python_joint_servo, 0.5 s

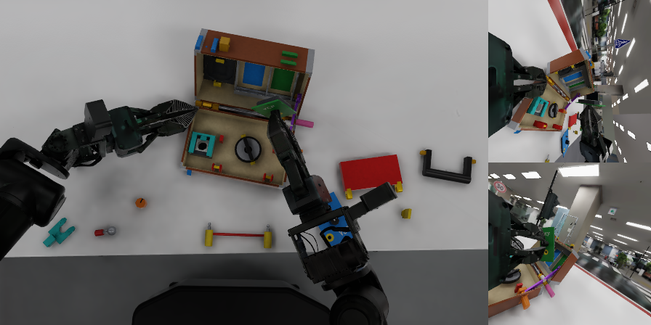R joints 13 -5 11 -109 -67 11 0, 500 -63 140, 92 38 -9, 8 -41 -91, 16. L joints -46 37 -80 -52 53 -26 -38, 544 93 36, 40 -86 -32, -91 -42 -1, 0. Camera 303 -1 843, 17 -1 -98, 2 -100 2
right.servo_j([0.233, -0.083, 0.195, -1.901, -1.163, 0.191, 0.004])
right.gripper.move(0.016)
left.servo_j([-0.806, 0.639, -1.394, -0.901, 0.930, -0.450, -0.657])
left.gripper.move(0.000)

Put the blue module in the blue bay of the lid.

right.servo_j([0.206, -0.004, 0.284, -1.900, -1.365, -0.006, -0.260])
right.gripper.move(0.000)
left.servo_j([-0.800, 0.641, -1.402, -0.900, 0.927, -0.434, -0.652])
